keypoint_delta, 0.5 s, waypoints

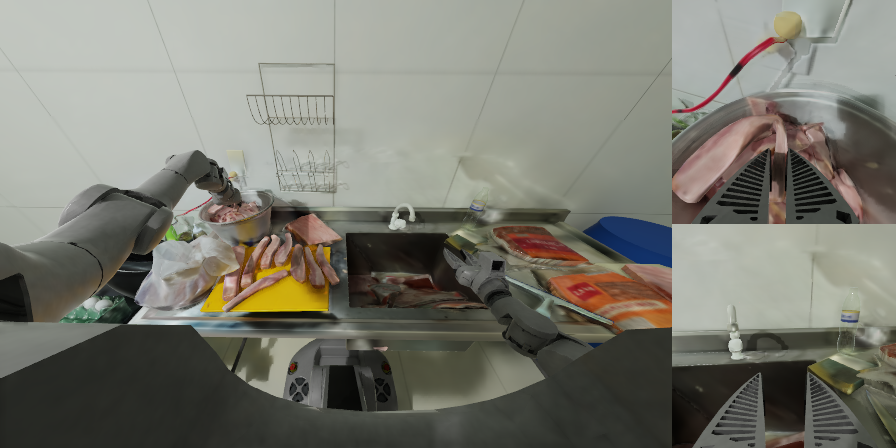R 460 500 533, 9 21 97, 100 0 -9, 54. L -477 442 791, -23 70 67, 94 -1 33, 19. Base. Camera 608, 0 57 82, 100 -1 0

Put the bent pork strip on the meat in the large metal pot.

R500500500496499501505500500 L501502499519500507483500495 B500500500
